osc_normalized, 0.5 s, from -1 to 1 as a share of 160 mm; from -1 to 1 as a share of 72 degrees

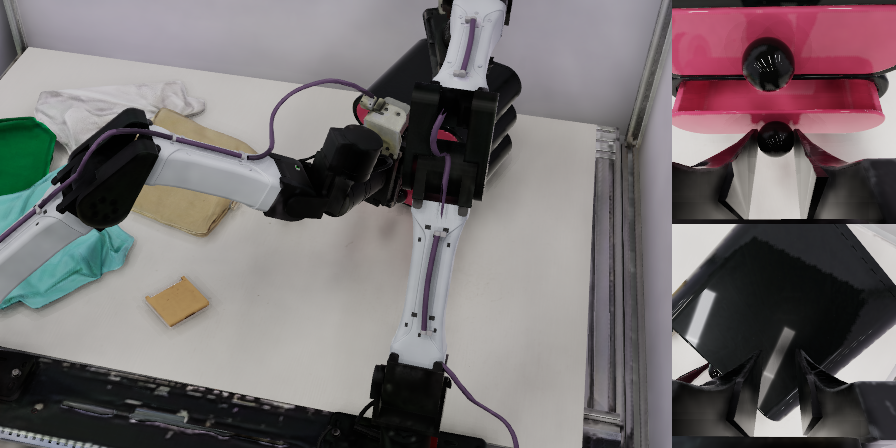R 518 -274 221, 58 30 -76, 43 -90 -3, 31. L 426 -211 99, 91 -32 -28, -34 -94 -4, 30. Camera -659 -363 1048, 70 15 -70, 21 -98 0

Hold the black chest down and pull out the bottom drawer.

[-0.004, 0.005, -0.072, -0.001, -0.001, 0.003, 0.28, 0.069, -0.026, -0.008, 0.002, 0.002, -0.007, 0.66]
